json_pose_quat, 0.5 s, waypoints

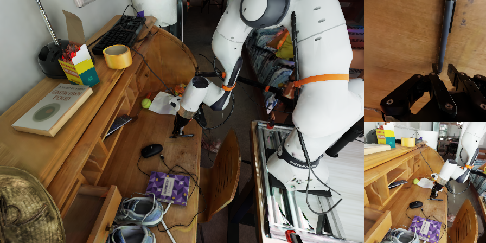R 493 -142 199, 32 7 -94, -32 95 -4, 25. Camera 327 443 925, 15 -68 -72, -98 -21 0
{"arm": {"position": [0.493, -0.142, 0.199], "rotation": [0.166, -0.165, 0.972, 0.007], "gripper": 0.025}}

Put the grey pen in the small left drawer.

{"arm": {"position": [0.502, -0.140, 0.174], "rotation": [0.159, -0.166, 0.973, -0.003], "gripper": 0.026}}
